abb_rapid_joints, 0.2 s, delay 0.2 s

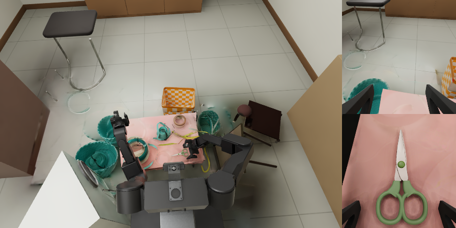R joints -56 37 95 -77 -35 44 8, 371 -106 15, -11 63 -77, 99 16 -1, 95. L joints 27 -2 19 104 0 -11 -58, 549 332 309, 94 17 -29, 18 -98 0, 63. Camera -161 7 1383, 54 -1 -84, -6 -100 -3
T_ROB_R: MoveAbsJ [-56.2,37.4,94.5,-76.8,-35.1,44.0,7.8], vmax, fine, tool0;
T_ROB_R: g_MoveTo 95.3;
T_ROB_L: MoveAbsJ [27.4,-2.4,19.3,104.2,0.4,-10.5,-58.1], vmax, fine, tool0;
T_ROB_L: g_MoveTo 62.9;

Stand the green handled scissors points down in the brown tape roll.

T_ROB_R: MoveAbsJ [-56.1,37.3,94.4,-76.7,-35.0,44.0,7.8], vmax, fine, tool0;
T_ROB_R: g_MoveTo 55.4;
T_ROB_L: g_MoveTo 64.0;
